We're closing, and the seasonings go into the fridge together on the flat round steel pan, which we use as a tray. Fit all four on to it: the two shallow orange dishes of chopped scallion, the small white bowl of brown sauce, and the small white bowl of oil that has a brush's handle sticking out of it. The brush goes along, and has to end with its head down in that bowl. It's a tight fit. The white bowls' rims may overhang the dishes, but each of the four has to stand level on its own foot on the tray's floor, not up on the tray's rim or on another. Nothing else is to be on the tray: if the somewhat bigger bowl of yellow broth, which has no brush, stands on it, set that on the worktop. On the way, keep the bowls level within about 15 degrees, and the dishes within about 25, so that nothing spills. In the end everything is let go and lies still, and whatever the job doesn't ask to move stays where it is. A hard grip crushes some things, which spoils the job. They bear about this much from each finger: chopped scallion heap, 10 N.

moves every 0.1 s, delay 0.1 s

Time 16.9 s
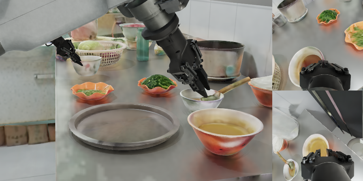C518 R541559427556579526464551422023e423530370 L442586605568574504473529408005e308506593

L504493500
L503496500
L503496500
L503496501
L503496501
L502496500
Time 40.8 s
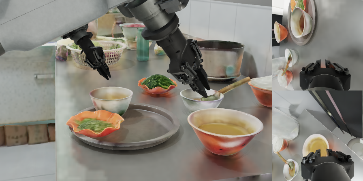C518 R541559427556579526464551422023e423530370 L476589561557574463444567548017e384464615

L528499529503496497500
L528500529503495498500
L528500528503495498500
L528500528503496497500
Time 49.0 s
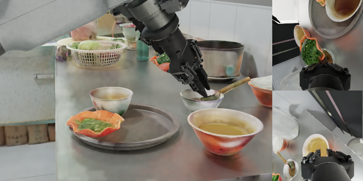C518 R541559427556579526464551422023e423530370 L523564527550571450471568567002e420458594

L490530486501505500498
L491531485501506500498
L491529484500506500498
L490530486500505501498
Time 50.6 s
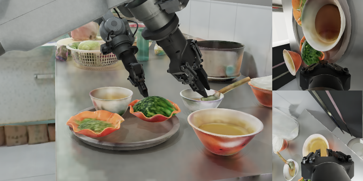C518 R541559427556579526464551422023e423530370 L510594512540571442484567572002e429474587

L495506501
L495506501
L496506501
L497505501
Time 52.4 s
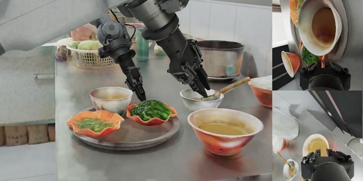C518 R541559427556579526464551422023e423530370 L508597512540571442484568572012e428476587

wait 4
L498496503
L496492506
L493488511
L490485513
L491482512500500500507
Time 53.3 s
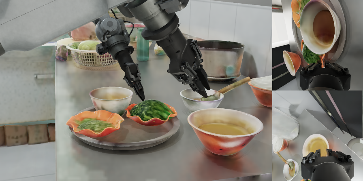C518 R541559427556579526464551422023e423530370 L506593515540571442484568572012e426473590

L493480508500500500507
L493473507500500500521
L492466509500500500517
L492463510500500500529
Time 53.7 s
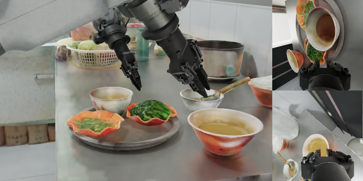C518 R541559427556579526464551422023e423530370 L503584519541571442484568572027e421466594

L492464509500500500521
L494471506500500500523
L495478505500500500513
L496489502500500501508
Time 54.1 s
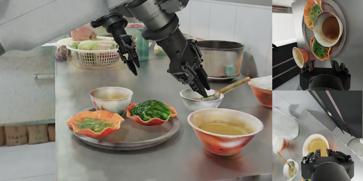C518 R541559427556579526464551422023e423530370 L501571522541571443484568572057e414457599

L499497501
hold
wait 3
L504503500498497502500
L508504500496494504500
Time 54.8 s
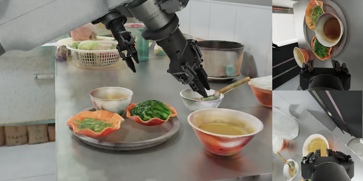C518 R541559427556579526464551422023e423530370 L501569523541571442482568571062e413456599

L514506499495490507493
L518507499493488509493
L519508498492487510490
L520509500493486510494
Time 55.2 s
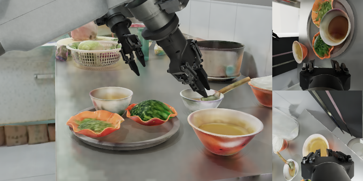C518 R541559427556579526464551422023e423530370 L506572522541571442464571561056e416460597

L520508498493487510492
L520508498493487510494
L521509500493487509492
L521508499493487509494
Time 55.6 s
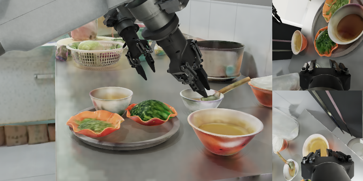C518 R541559427556579526464551422023e423530370 L513576521541571443443569544047e421465594

L520509499492486510492
L521508499492486509494
L521509500493486509492
L520508500493487510494
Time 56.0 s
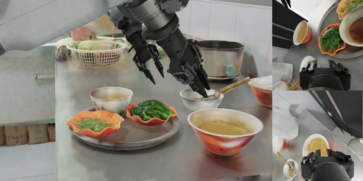C518 R541559427556579526464551422023e423530370 L520580520542570443426563523038e425470591

L520507499493487510492
L522508501493486509494
L514505501496492505500
L511505501497493505490
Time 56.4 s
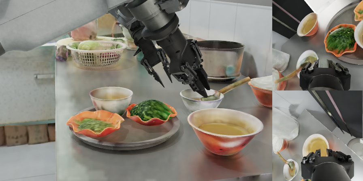C518 R541559427556579526464551422023e423530370 L527583520542571443415553503030e429476587

L513504500495491506490
L513504499495492505493
L508503502498495503500
L507502501499496503500
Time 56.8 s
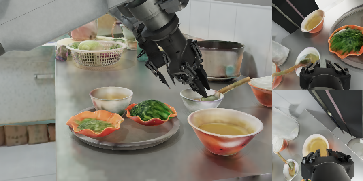C518 R541559427556579526464551422023e423530370 L531585520543570444412547491020e430480585

L507502499498496503500
L507502499497495503500
L506503501498495503500
L507502500498496503500e505500493
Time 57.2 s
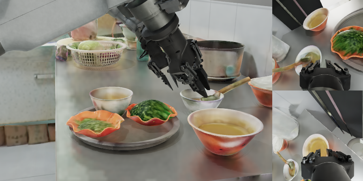C518 R541559427556579526464551422023e423530370 L534586520543571444411542484020e432482583

L507502500498496502500e506499492
L505502502499497502500
L503501503
L502500502
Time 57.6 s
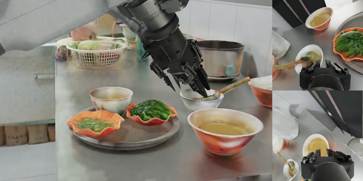C518 R541559427556579526464551422023e423530370 L535587519543571444410538479020e433482581

hold
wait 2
L504506495
L508512490
L510517485
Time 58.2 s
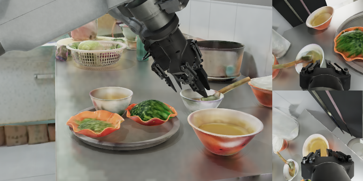C518 R541559427556579526464551422023e423530370 L537589517543571444410538479020e435484578

L512518486
L510514490
L507510494
L505504499500500499480
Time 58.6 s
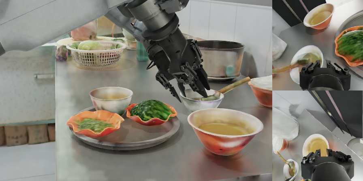C518 R541559427556579526464551422023e423530370 L540595513543571444410538479020e437489572

L502501500500500499480
L501500501500500500489
L499501501500500500495
L499501501500500500495
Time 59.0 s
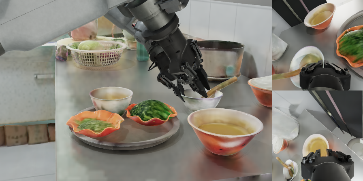C518 R541559427556579526464551422023e423530370 L541595512543570444410539479006e438490571

L499501501500500500495e501496499
L499498501e502494499
L499496501
L500487500
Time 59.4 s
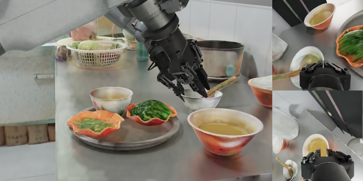C518 R541559427556579526464551422023e423530370 L541595512543571444410539479006e438489571

L501478500
L504475499
L504478498
L502486497
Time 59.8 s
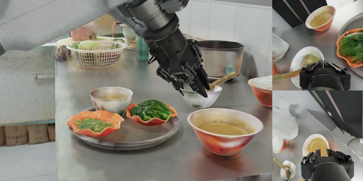C518 R541559427556579526464551422023e423530370 L540589513543571445410538480006e438485573

L502491497
L503494498
L504494499
L504494499
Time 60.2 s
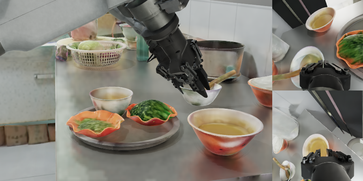C518 R541559427556579526464551422023e423530370 L540588513542571444410538480006e437484574

L504494499
L504495499
L502497499
hold
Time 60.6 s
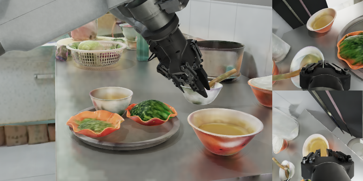C518 R541559427556579526464551422023e423530370 L541587513543571444410538479006e437483574

hold
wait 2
L494497493
L489493487501499500495
L481490479
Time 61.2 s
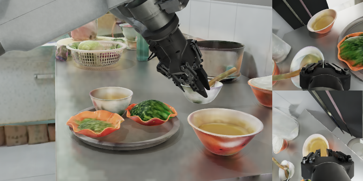C518 R541559427556579526464551422023e423530370 L540585511544571445411539478006e437482574

L476488474501500501495
L479492478
L480491478501500500495
L479489478
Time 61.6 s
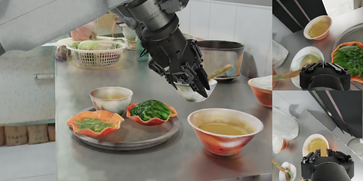C518 R541559427556579526464551422023e423530370 L533581503545571446411539478006e436476577

L477488474500499501495
L476488473
L476488473501500500495
L478489475
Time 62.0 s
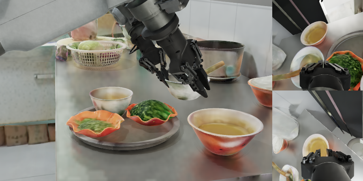C518 R541559427556579526464551422023e423530370 L524576492546572448411540476006e435471578

L476492473501500500495e499500502
L475494472501499501495e500503501
L475495472
L475498472501500500495
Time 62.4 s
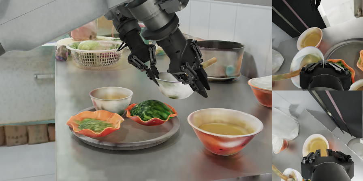C518 R541559427556579526464551422023e423530370 L517573483547573450412540475006e435470578

L475500472
L474501471500500501495
L475505473501499501495
L475507473
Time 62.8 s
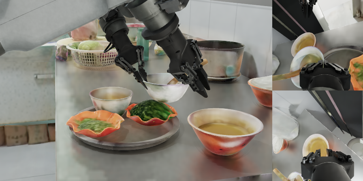C518 R541559427556579526464551422023e423530370 L508572473548573452412540474006e437471575

L475507473
L478513476501500500495
L479519477501498500495
L478519478
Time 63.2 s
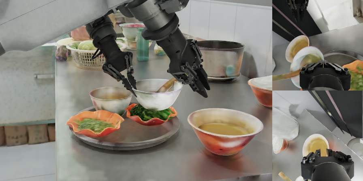C518 R541559427556579526464551422023e423530370 L500576464549574454413541473006e440475570

L480522481e508510480
L486523484501499500495e509508478
L487524487
L491521492
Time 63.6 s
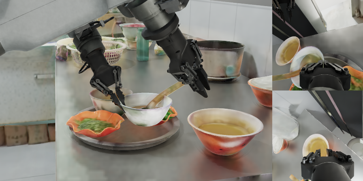C518 R541559427556579526464551422023e423530370 L493584455549574454413540472006e443480563

L495519497
L496516498
L496513498e503501489
L497509498e504497490
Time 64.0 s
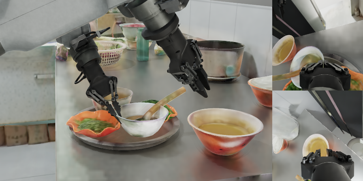C518 R541559427556579526464551422023e423530370 L491590453549574454413540472006e444485560

L499507500
L502507502
L500508502
L499508501
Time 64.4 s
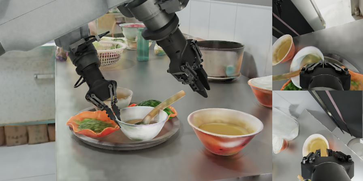C518 R541559427556579526464551422023e423530370 L491593453549574455413540472006e445484557

L499507500
L499506500
L499506501
L499505501
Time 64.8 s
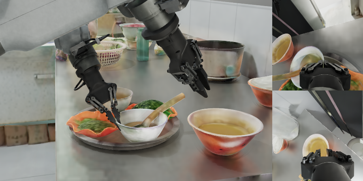C518 R541559427556579526464551422023e423530370 L491594453549574454413540472006e445485557

L499504501
L499503500
L499503500
L498502501
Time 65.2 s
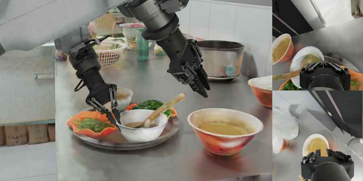C518 R541559427556579526464551422023e423530370 L491594453550574454413541472006e445486557

L498502501
L498502501
L499502501
L499502501
L499502501
L499502501
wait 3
L499501501501500501514
L499501501501500501508
L499501500501500500506
hold
hold
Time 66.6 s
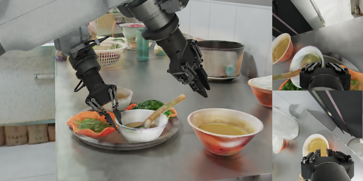C518 R541559427556579526464551422023e423530370 L491595453549575455413541472014e445486557

hold
L497495503
L493489506
L489482510
L486477511
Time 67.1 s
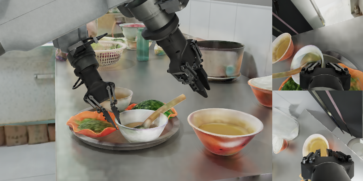C518 R541559427556579526464551422023e423530370 L489593455549575456413541472014e444484559

L488476508499500500507
L491477504499500500507
L492470504500500500520
L491463506500500500517
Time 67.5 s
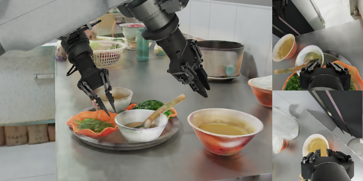C518 R541559427556579526464551422023e423530370 L485584459549575456413540472021e442478565

L492459505499501499529
L491460505499501499521e493465510
L492468504500500500522e495466504
L495475503500501499512
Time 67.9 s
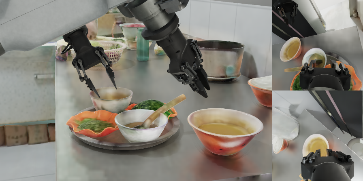C518 R541559427556579526464551422023e423530370 L481568462549575456413540472055e440467570

L497487502500501499507
L499494500
hold
hold
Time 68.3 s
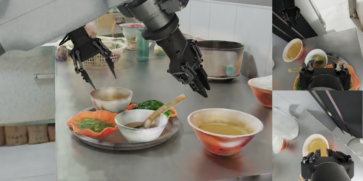C518 R541559427556579526464551422023e423530370 L480565462549575455413541472061e439462570

hold
hold
hold
hold
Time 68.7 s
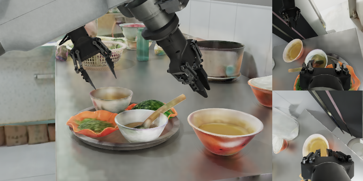C518 R541559427556579526464551422023e423530370 L480565462549575455413541472061e439462570

hold
hold
hold
hold
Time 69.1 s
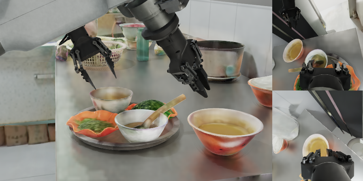C518 R541559427556579526464551422023e423530370 L480565462549575455413541472061e439462570

hold
hold
hold
hold
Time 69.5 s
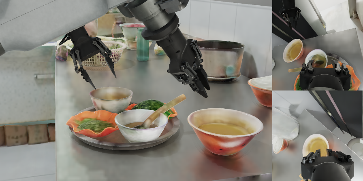C518 R541559427556579526464551422023e423530370 L480565462549575455413541472061e439462570

done
